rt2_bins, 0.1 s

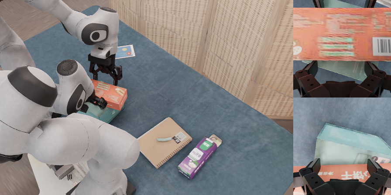R 160 31 123, 26 13 -96, -40 92 1, 85. L 268 77 135, -30 -15 -94, -43 90 -1, 85. Camera -227 -674 1131, 44 44 -78, 71 -70 1

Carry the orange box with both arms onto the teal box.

0 139 123 141 128 130 125 0 136 133 134 132 132 146 3
